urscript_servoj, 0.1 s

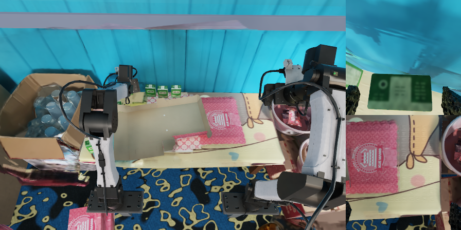R joints -14 77 99 -84 -5 -11, 277 -310 318, 47 -1 -88, -3 -100 0, 94. L joints -2 121 79 -6 -14 -14, 542 285 64, 67 21 -71, 30 -95 -1, 80. Camera -147 49 854, 55 -1 -83, 1 -100 1
servoj([-0.2436, 1.3522, 1.7335, -1.4640, -0.0947, -0.1993]) # right
rq_move(0) # right
servoj([-0.0267, 2.1077, 1.3862, -0.1014, -0.2410, -0.2367]) # left
rq_move(39) # left

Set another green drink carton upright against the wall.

servoj([-0.0261, 2.1104, 1.3854, -0.1002, -0.2322, -0.2244]) # left
rq_move(38) # left
